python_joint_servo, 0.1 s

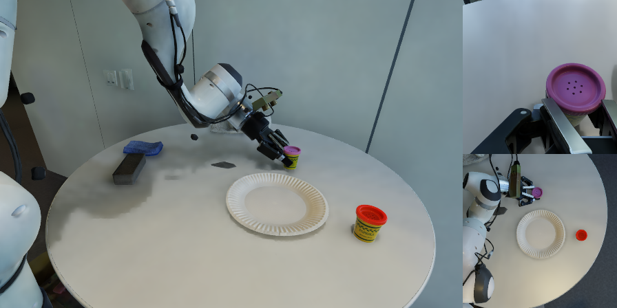R joints 2 23 -12 -112 -63 118 -54, 579 -277 32, -7 -82 -57, -100 8 1, 38. Camera -51 -359 339, 83 35 -43, 40 -92 2
arm.servo_j([0.035, 0.405, -0.207, -1.948, -1.102, 2.067, -0.937])
arm.gripper.move(0.038)

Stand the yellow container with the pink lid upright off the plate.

arm.servo_j([0.032, 0.419, -0.207, -1.950, -1.108, 2.082, -0.921])
arm.gripper.move(0.000)
